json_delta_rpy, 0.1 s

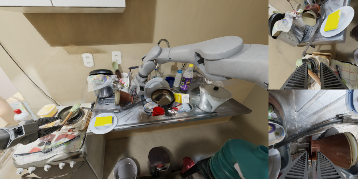R 701 36 85, 34 28 -90, -16 96 24, 25. L 427 461 98, 78 -28 -56, -62 -38 -69, 35. Base. Camera 53 26 567, 83 0 -55, -1 -100 -1

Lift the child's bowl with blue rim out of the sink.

{"right": {"position": {"x": 1.8, "y": -1.1, "z": 0.8}, "rotation": {"roll": 0.1, "pitch": -0.2, "yaw": -0.3}, "grip": 0.22}, "left": {"grip": 0.31}}
